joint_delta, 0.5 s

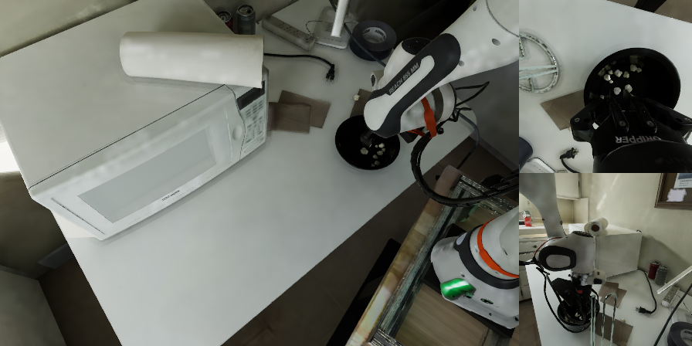R joints -22 15 -5 -154 8 170 -32, 346 -190 35, -2 1 -100, 7 100 1, 28. Camera 277 420 864, 28 -35 -89, -79 -61 0

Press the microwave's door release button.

R495507503504502519501515
